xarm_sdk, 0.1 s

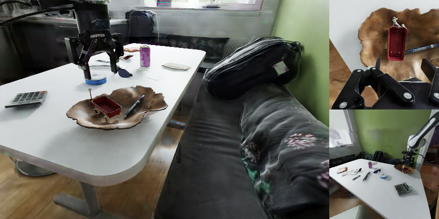R 508 -81 154, 1 0 -100, 100 -2 1, 76. Camera 263 -506 317, 67 54 -50, 64 -76 4
arm.set_servo_cartesian([507.7, -81.1, 154.5, 179.4, 0.2, 88.7])
arm.set_gripper_position(741)

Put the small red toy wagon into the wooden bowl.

arm.set_servo_cartesian([507.2, -81.0, 155.0, 179.4, 0.2, 88.7])
